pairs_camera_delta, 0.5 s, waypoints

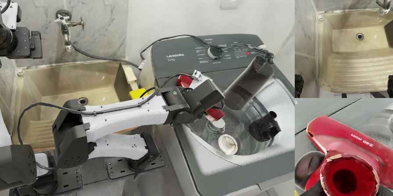R 153 -3 718, 26 -22 94, 90 42 -15, 33. L -338 -120 541, -24 5 97, 97 -8 25, 94. Camera 921, 14 -62 -77

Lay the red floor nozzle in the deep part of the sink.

R: position x=-23 y=-67 z=-37 rotation rx=-8.3 ry=-11.8 rz=+6.9 grip=-33 | L: position x=+0 y=+0 z=+0 rotation rx=+0.0 ry=-0.1 rz=-0.1
